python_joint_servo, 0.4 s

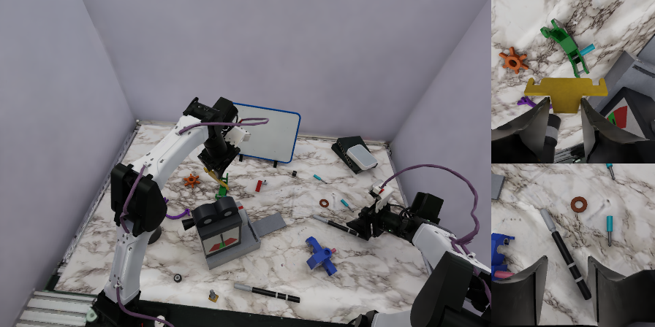R joints -26 85 45 -19 -53 -52, 325 -330 94, 62 58 -53, 67 -74 -2, 51. L joints -24 126 128 -76 5 12, 410 124 159, 21 -15 -97, -60 -80 0, 37. Camera -77 5 810, 63 4 -78, 9 -100 3
right.servo_j([-0.451, 1.482, 0.780, -0.324, -0.917, -0.901])
right.gripper.move(0.051)
left.servo_j([-0.416, 2.205, 2.229, -1.333, 0.080, 0.215])
left.gripper.move(0.037)

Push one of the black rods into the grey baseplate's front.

right.servo_j([-0.390, 1.674, 0.987, -0.677, -0.930, -1.325])
right.gripper.move(0.048)
left.servo_j([-0.415, 2.205, 2.238, -1.329, 0.088, 0.214])
left.gripper.move(0.020)
